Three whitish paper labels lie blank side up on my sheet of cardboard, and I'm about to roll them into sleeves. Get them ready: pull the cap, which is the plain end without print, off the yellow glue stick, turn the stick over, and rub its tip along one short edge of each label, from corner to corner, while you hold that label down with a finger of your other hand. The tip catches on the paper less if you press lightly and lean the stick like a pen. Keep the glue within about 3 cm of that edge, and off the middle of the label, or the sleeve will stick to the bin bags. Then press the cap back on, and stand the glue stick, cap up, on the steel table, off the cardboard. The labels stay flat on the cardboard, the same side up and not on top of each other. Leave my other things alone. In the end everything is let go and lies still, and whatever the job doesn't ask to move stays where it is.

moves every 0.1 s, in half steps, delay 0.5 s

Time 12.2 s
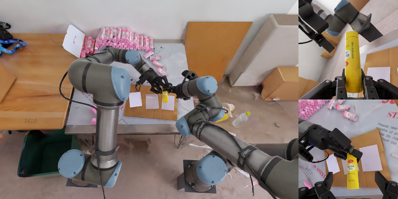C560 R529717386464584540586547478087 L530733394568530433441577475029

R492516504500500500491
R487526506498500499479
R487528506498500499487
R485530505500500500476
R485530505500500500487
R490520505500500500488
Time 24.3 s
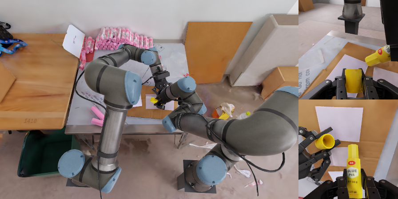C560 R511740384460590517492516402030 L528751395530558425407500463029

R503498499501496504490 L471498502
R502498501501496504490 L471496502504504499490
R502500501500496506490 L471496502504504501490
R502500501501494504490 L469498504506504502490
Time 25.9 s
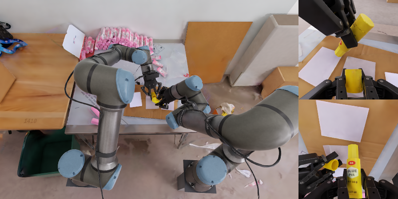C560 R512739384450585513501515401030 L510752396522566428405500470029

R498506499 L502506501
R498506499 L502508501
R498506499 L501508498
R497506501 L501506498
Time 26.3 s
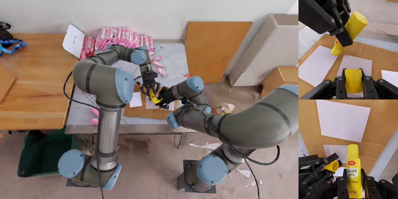C560 R513740384448584513501516401030 L508752396521567429404500471029

R497506501 L500506500
R497504501 L502504501
L502506501
R498502499 L502504501
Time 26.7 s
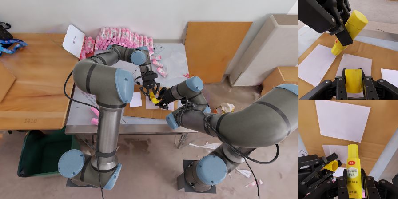C560 R512740384448584513501516401030 L507753396521567429404500472029

R498504499 L500506500
R498504499 L500506500
R498504499 L500506500
R498504499 L502506501
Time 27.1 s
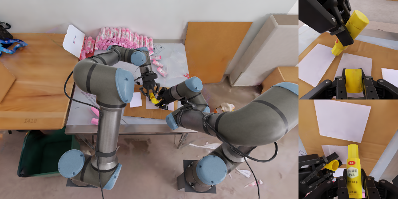C560 R512741384448584513501516401030 L507754396521567429404500472029

R498504499 L502506501
R498504499 L502506501
hold
hold
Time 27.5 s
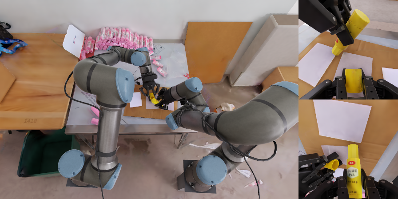C560 R512742384448584513501516401030 L507755396521567429404500472029

hold
hold
hold
R498502499
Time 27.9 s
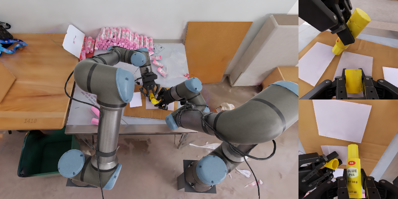C560 R511742384448584513501516401030 L507756396521567429404500472029

R496504501
R494506500499498504490
R491506501
R489504500500500506490
R489504502
R487506500
R485504499
R481502500
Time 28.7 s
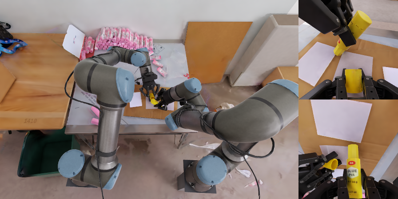C560 R510743383447584512502515401030 L507756396521567429404500472029

R481502500
R478500501
R478500501
R477500500
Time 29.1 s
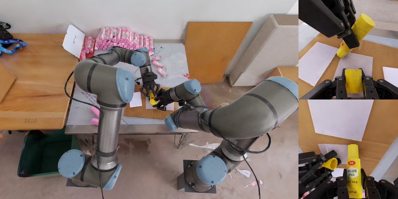C560 R508744383445583512501516401030 L507756396521567429404500472029

R478500501
R478500501
R478500503
R477500500
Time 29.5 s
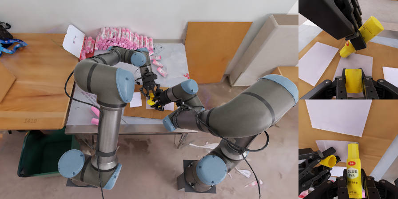C560 R505745383445583512501516401030 L507756396521567429404500472029

R477500500
R478500501
R478500503
R478498501
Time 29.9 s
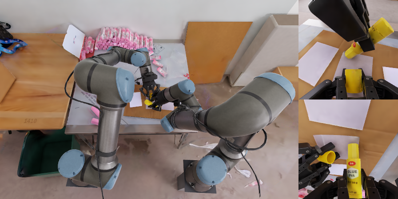C560 R501745383445583512501516401030 L507756396521567429404500472029

R477498500
R478500501
R478500503
R478500501
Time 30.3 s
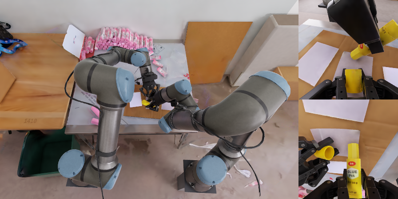C560 R498745383445583512501515401030 L507756396521567429404500472029

R477500500
R477500500
R478500501
R480498501
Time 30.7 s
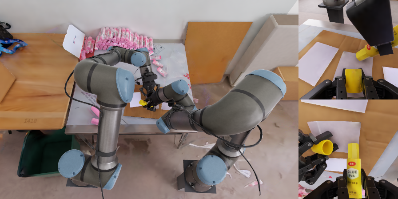C560 R494745383445583512501516401030 L507756396521567429404500472029

R483498500
R487492502
R489488500
R493480502 L500492500
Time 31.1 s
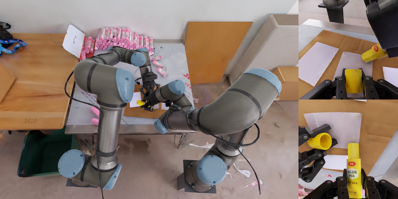C560 R490745383445583512501516401030 L507756396521567429404500472029

R493476502 L500482500
R497476503501498503490 L496472501500502500490
R495476502 L490468503501504498490
R497484503 L490478503
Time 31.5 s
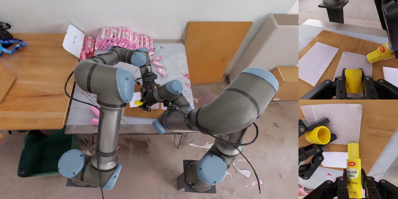C560 R487745383445583512501516401030 L507756396521567429404500472029

R499488504499498502490 L483488505501508498490
R500496506501496504490 L476494506500512500490
R500496506500494506490 L468494507500516500490
R499496508500494506490 L466498505500514500490
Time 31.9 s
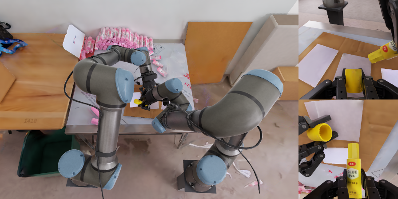C560 R486741383445583512502516401029 L507753396520567429404500472029

R498496506 L477498504500510500490
R500498506 L477500504500510500490
R501500504499496502490 L475498506500510500490
R500498506501494504490 L466500505501514498490
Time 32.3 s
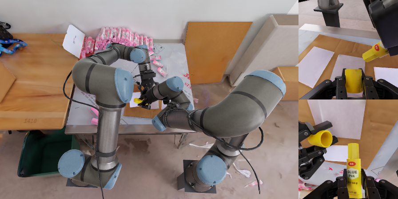C560 R486740384443581511503516401029 L503751396516567428402500478029

R500498506500494506490 L466498505500514500490
R500498506501496504490 L473498505500512500490
R500498506501496504490 L473500505500512500490
R500498506501496504490 L470500506501512498490
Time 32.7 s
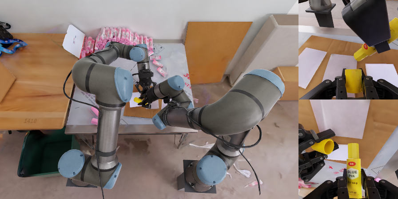C560 R486739384441580509505515401029 L498751397511567427401500485029

R499498508500496506490 L466500505500514500490
R499496508498496506490 L468498506500514500490
R500496506499496504490 L473498505500514500490
R501498504 L483500505501508498490
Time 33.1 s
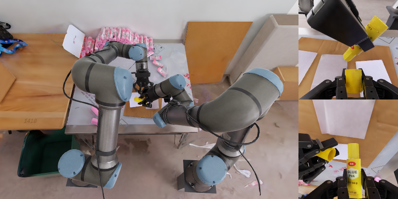C560 R486739385438578507508516402029 L493751398505567426400500493029

R499500504501498503490 L484502503500506500490
R499500504501496503490 L484502503500506500490
R499498504 L480502503500508500490
R501498504499496502490 L482502504500508500490
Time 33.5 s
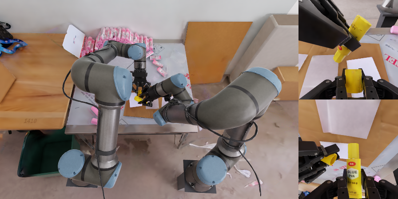C560 R486739386436576505510515402029 L487751399498567426400500502029

R499500504 L484502503500508500490
R499500504499498504490 L485502501498508499490
R499500504 L487500502498506499490
L493500502
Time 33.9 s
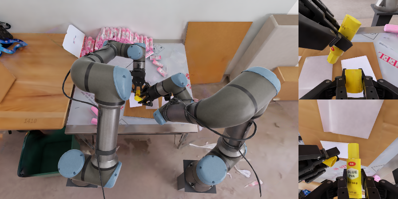C560 R486739387435576504512516402029 L484751399495567426400500507029

R499502504 L497504503
R497504501 L499506502
R497506501 L497508501
R497504501 L497508501501502498490
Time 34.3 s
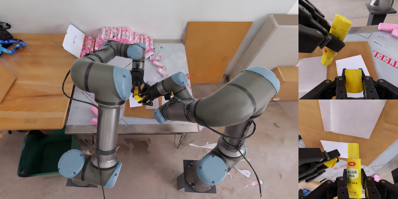C560 R486739387434575503513515402029 L480751399491567426401500512029

R497504501499498502490 L498510499
R497504501 L498508499
R497502501 L500506500
R497502501 L500506500
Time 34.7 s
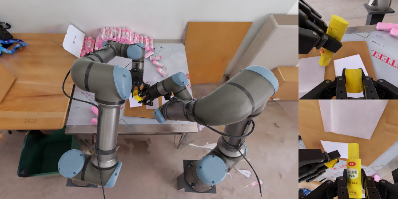C560 R486740388433574503513515402029 L479752400490567426401500513029

R497502501 L500506500
R497504501 L500506500
R497504501 L500506500
L502506501
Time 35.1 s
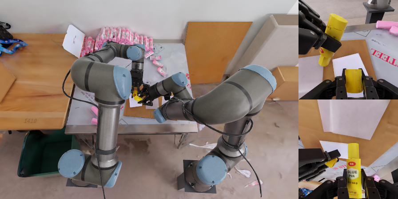C560 R485740388433574502514515402029 L479753400490567427401501514029

R497502501 L502506501
R497502501 L502506501
R497504501 L502504501
R497502501 L502506501
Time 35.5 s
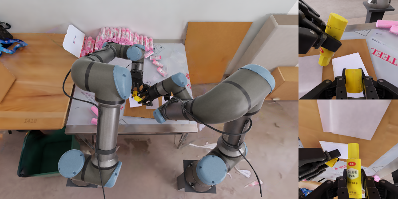C560 R485741388433574502514515402029 L479754400490567427401501514029

R497502501 L500506500
R498502499 L500506500
hold
hold
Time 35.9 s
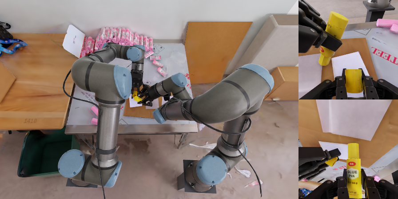C560 R485742388433574502514515402029 L479755400490567427401501514029

hold
hold
hold
hold
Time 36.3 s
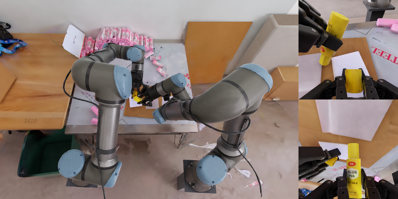C560 R485742388433574502514515402029 L479756400490567427401501514029

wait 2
R497500501 L502502501
R496502501
R494504500501500503490
R492506499
R490506498
R488506498499500502490
R485504499
R485504499
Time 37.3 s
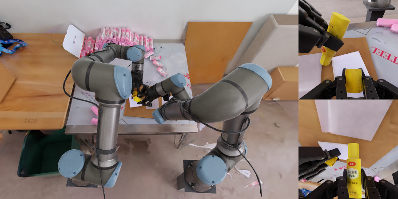C560 R484742388433574502514515402029 L479756400490567427401501514029

R482502498
R482502498
R478500496
R480500497
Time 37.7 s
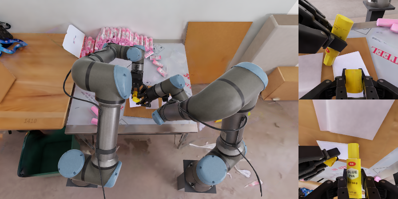C560 R482744387432573502514516402029 L479756400490567427401501514029

R478500496
R479500499
R477500498
R479500499
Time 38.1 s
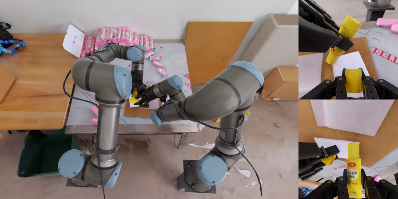C560 R479744387431573502513516402029 L479756400490567427401501514029

R478500496
R480500497
R478500496
R479502499
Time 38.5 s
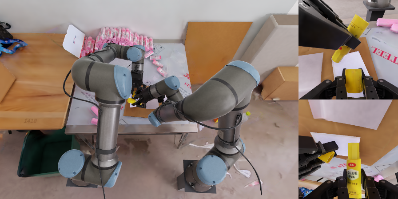C560 R476744386431573502513516402029 L479756400490567427401501514029

R477500498
R477500498
R478500496
R480500497
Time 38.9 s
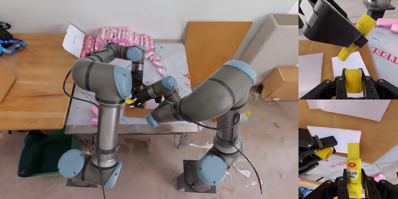C560 R472744386431573502513516402029 L479756400490567427401501514029

R480500497
R477500498
R477500498
R479500499
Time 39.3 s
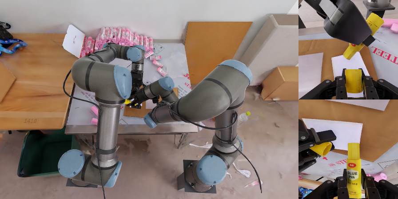C560 R468744385431573502514516402029 L479756400490567427401501514029

R482500498
R484500498
R488494498 L500502500
R490488498 L500500500
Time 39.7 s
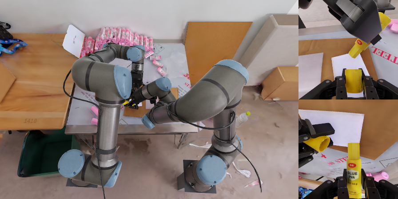C560 R464744385431573502513516402029 L479756400490567427401501514029

R494480500 L500492500
R494472500 L500482500
R499472502504498501490 L502472501
R501476503506494500490 L504466506503500497490
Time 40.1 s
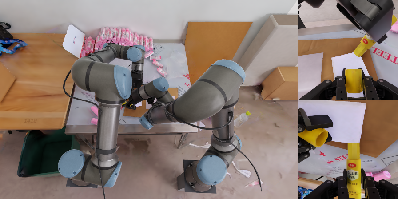C560 R461745384431573502514516402029 L479756400490567427401501514029

R513484505519486500490 L511472510506498489490
R522490504529480498490 L516478514509496482490
R530494505537474498490 L517486517510492478490
R532494505537474497490 L517486517511492476490
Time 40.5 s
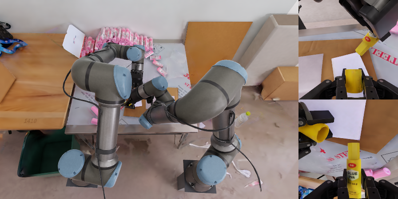C560 R460742384431573502514516402029 L479754399490567426401500514029

R531496507539472499490 L517488517511492476490
R531494507539474499490 L517486517511494476490
R531496507539472499490 L517488517511494476490
R534498506537474497490 L517486517511494476490
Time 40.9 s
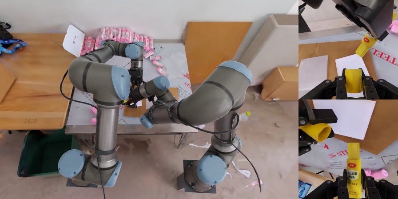C560 R462740384432573505523527406029 L480750401496570429401507512029

R532496505537472497490 L519488518509494476490
R532496505537474498490 L519486518510494478490
R520496503525482501490 L513490511505496485490
R520496503523484500490 L511490510507496486490
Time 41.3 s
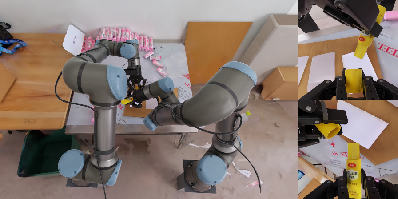C560 R468739385431572510538548421029 L483748404509574433402520509029

R520498503524482498490 L511490510505496485490
R522498504524482498490 L510490512507496486490
R519496505523484500490 L511490510507496488490
R518498502522486499490 L511492510507496486490
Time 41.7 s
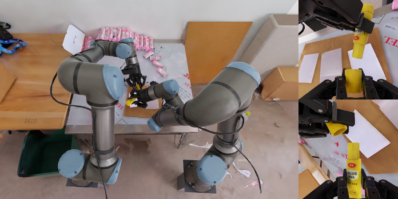C560 R473739386430570515550563441029 L486747407522576438406533507029

R520500503524484498490 L511490510505496485490
R515500501515488499490 L507492509504496489490
R514500503513490498490 L508492507503498491490
R513500500513490498490 L508494507505496491490
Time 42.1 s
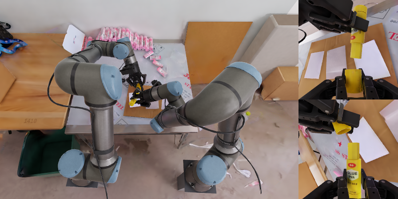C560 R477739387429568518556570456029 L488745409529576442409540506029

R515500501518488498490 L510492508506498489490
R514498503517488500490 L507492509505496491490
R512498502513490500490 L508492507503498491490
R510498502511492500490 L506494506503498492490
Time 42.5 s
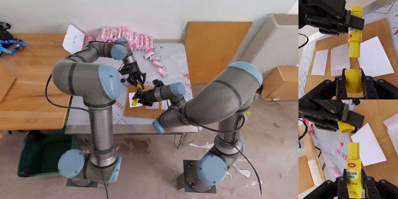C560 R480739387428567520560574469029 L489744410536575445412547506029

R510500502509494499490 L507494505503498492490
R510500502511494500490 L504494506505498493490
R509500503509494499490 L505494504503498492490
R506500502509494499490 L505494504502498494490
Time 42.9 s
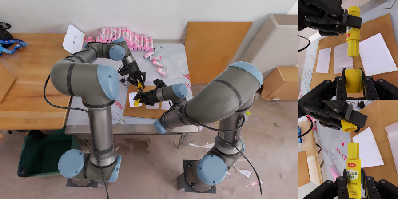C560 R482739387427565521562576481029 L491744411541574447414552506029

R506500502507494498490 L505496504
R506498502508494501490 L503496503501498496490
R506500500504496499490 L503496503
R504500501 L502496501
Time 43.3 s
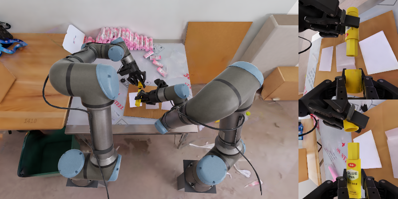C560 R483739388427564522563576487029 L492743412544573449416555506029

R503498503502498501490 L503496499503500499490
R502496505 L503496497
R502496507 L503498497501500496490
R502500507 L501498496
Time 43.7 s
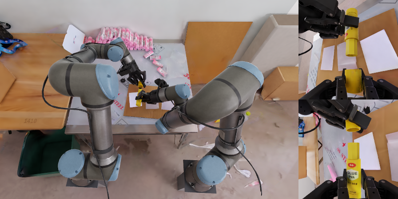C560 R484739388426564522564577494029 L492743412547573450418557505029

R502500507 L501498496
R501500504 L499498496
R501498504 L501498496
R501500504 L501498496
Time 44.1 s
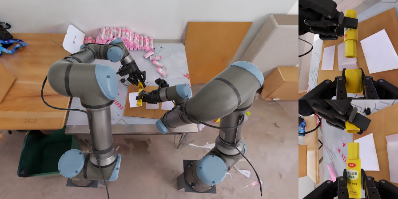C560 R485739388426563522564577496029 L492742412548573451418557506029

hold
hold
hold
hold
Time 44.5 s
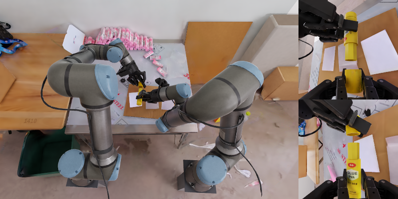C560 R485739389426563522564577496029 L492742411548572450419558506029

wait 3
L502498494502502501490
L503498491504506499490
L503498486504506499490
L502500488
L500500489
L499500491
L499500491
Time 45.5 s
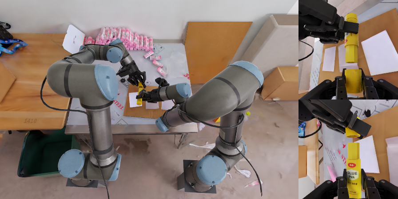C560 R485739390426563522564577496029 L493742411548572451419558507029

L499502491
L498502489
L499502485
L499500485
